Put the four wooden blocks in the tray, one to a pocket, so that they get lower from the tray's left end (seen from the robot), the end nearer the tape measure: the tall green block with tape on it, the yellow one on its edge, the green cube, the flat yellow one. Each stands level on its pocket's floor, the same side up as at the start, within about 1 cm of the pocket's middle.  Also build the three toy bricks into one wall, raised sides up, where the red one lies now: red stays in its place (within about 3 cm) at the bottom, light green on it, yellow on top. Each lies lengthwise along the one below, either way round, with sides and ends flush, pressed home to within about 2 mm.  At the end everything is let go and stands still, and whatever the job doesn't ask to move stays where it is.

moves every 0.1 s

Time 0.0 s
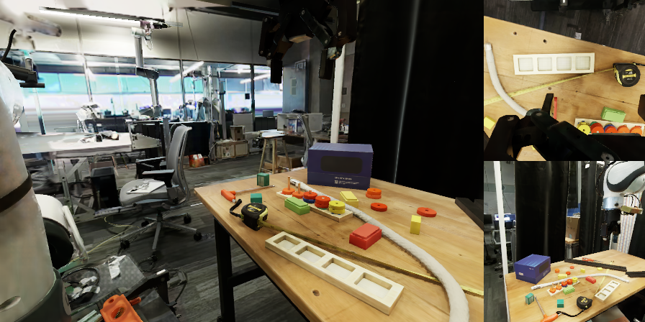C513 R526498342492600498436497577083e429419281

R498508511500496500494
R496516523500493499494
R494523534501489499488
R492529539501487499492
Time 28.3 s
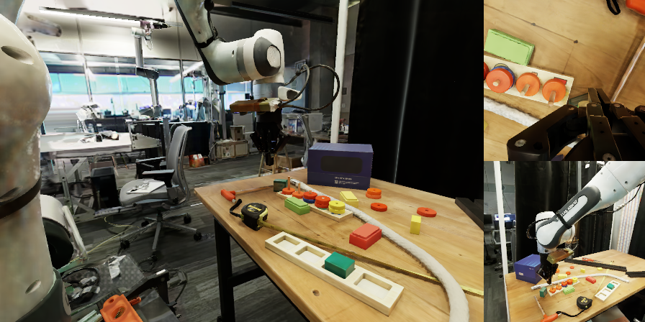C513 R525544420500600498426501568000e465427330

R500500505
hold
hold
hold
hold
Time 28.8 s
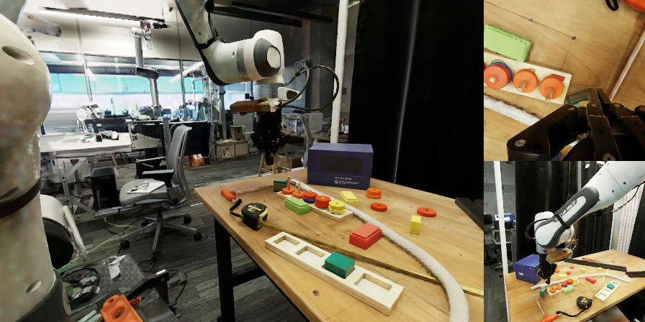C513 R525545421500600498426501567000e466428330

R501500500500492500514
R503500502500484500507
R505501503500478501511
R506501504500476501500
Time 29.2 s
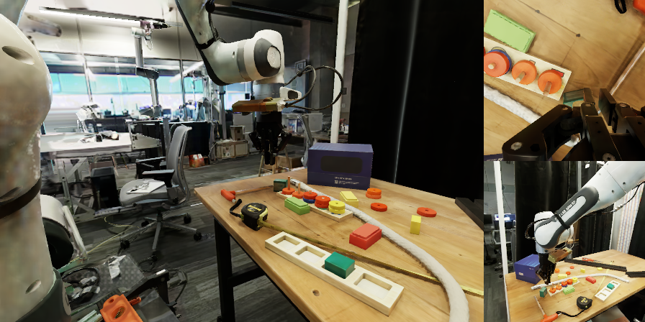C513 R525545421500600498416501555012e466428331

R507502505500475501513
R507502505500474501507
R507502505500474501512
R507502505499473501507
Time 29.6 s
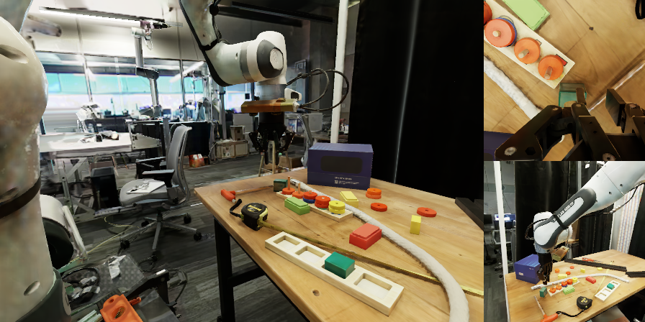C513 R527545423500600499405501531027e468429332

R507502504499473501513
R508502504499473500508
R508503504500473500510
R508503504500473500505
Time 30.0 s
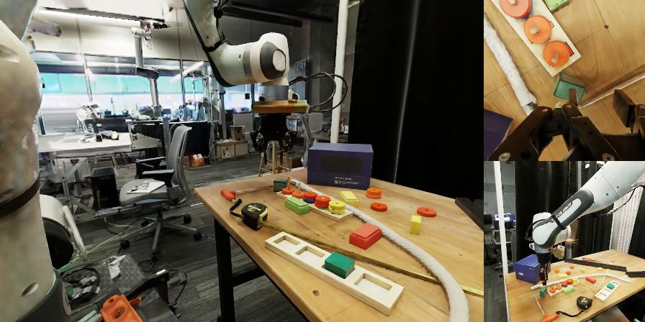C513 R528546425500600499400500503041e469430333

R509503503499473500500
R509503503499473500500
R509504503499473499500
R509504503499473499500
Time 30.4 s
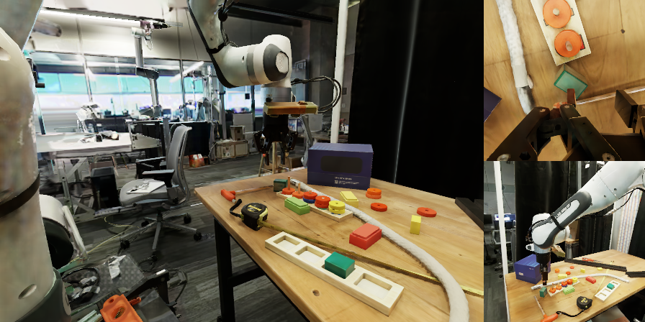C513 R530547426499600499403499476043e471432334

R509505503499473499500
R509505503499472499500
R509506503499472499500
R508506502499472499500
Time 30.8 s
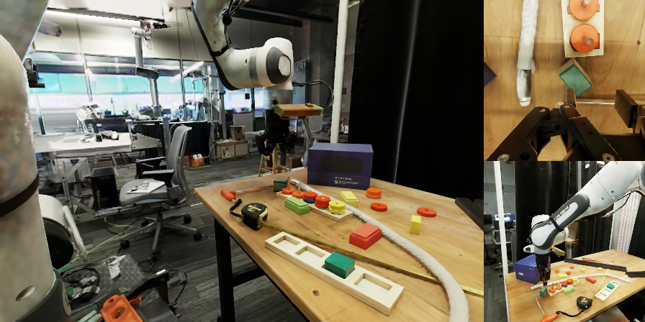C513 R531548427499600500414499449043e473433335

R508506502499473500500
R507506502499473500500
R507506502500473499500
R507506502500473499500
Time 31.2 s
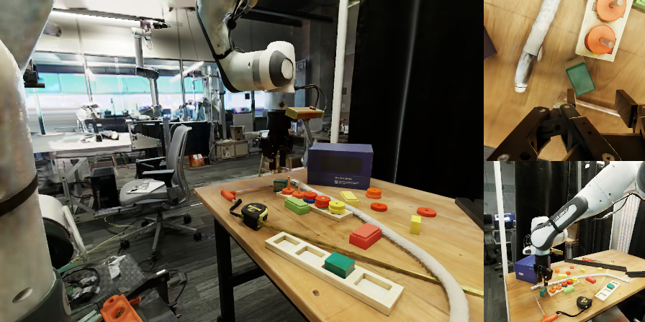C513 R532550428499600499431499428043e476434335

R506507501500472499500
R506507502500472499500
R506508502500472499500
R506508502500473499500
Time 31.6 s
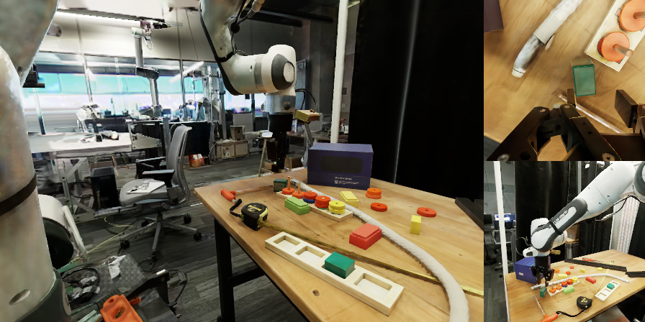C513 R532552428499600499454499411043e478436336

R506509502500480499500
R506510501500488499500
R506510501500493499500
R505510502500496498500
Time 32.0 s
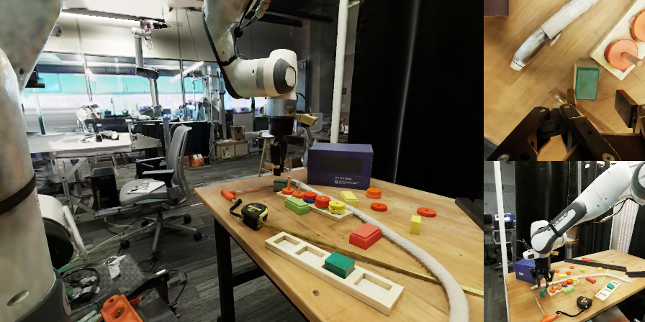C513 R533555428498600498466498406043e479437336

R505507502501497498500
R505507503501498498500
R505507503
R505506503
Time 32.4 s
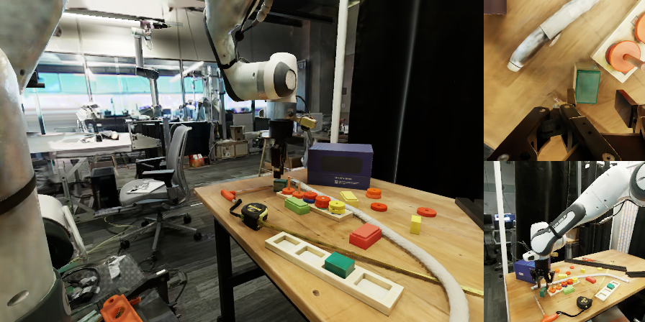C513 R533557428498600498468497405043e480438337

R505504503
R505502503
R505501503
R505501503502499498500
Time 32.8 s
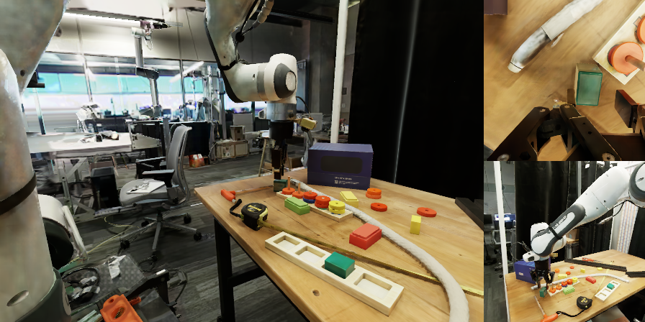C513 R533557428498600498468498405043e480438337

R504501502
R503501501
hold
hold
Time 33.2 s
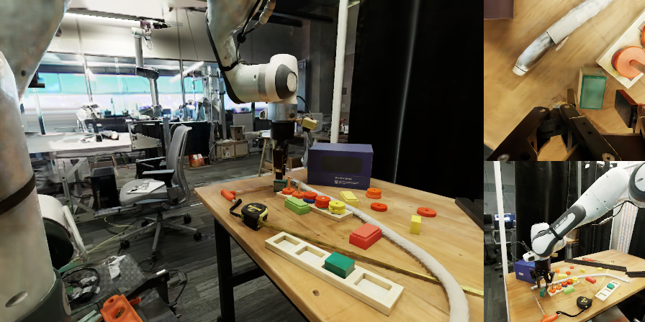C513 R534558429499600499469499405043e481439337

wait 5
R498503499500504499500
R497506500500507499500
R497509499500507499500
R497511499499505499500
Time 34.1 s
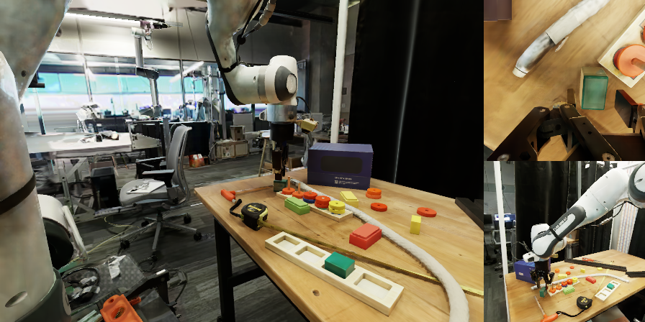C513 R534559429499600500465500406043e481439337

R498512499499504499500
R498512499499503499500
R499511499
R499511499
